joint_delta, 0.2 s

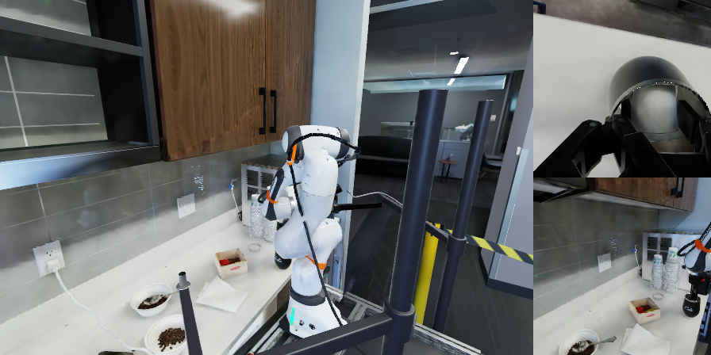R joints -26 -11 -18 -166 -7 156 -53, 259 -232 92, 0 0 -100, -26 97 0, 42. Camera -380 715 771, 60 -76 -25, -79 -62 0

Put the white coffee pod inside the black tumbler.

R498496503499492496509510
